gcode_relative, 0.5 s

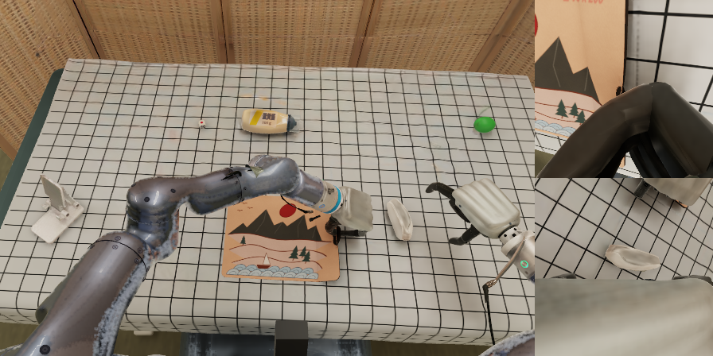R 355 -318 131, 10 49 -87, 85 41 33, 98, tips -21 75 136, -30 158 140, -36 80 97, -44 81 71, -62 81 66. L 350 -121 29, -17 25 -95, 0 -97 -26, 8, tips -2 100 110, 18 111 141, 22 76 85, 36 79 70, 53 80 66. Camera -5 27 871, 51 2 -86, 4 -100 0

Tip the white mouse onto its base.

T1 G91 G1 X9.9 Y17.5 Z-12.3 A-11.7 B3.3 C14.5 S89.1
T1 M100 (thumb) 0.6 3.7 -1.9
T1 M100 (index) -0.6 -4.1 0.9
T2 G91 G1 X1.3 Y-3.9 Z28.0 A0.1 B-0.1 C0.1 S32.7
T2 M100 (thumb) 1.4 -2.9 6.7
T2 M100 (index) 0.4 7.8 3.1
